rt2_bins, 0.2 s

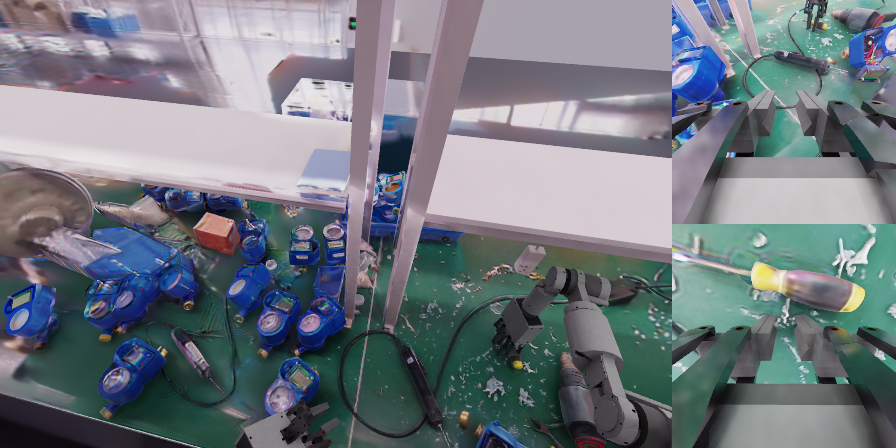R 527 -503 15, 0 0 -100, -100 -4 0, 21. L 301 12 172, 47 -60 -65, -79 -61 0, 24. Base. Camera 106 -2 954, 71 -1 -71, 0 -100 1

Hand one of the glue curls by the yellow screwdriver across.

0 128 128 128 128 128 130 182 128 128 128 128 128 128 175 128 128 128
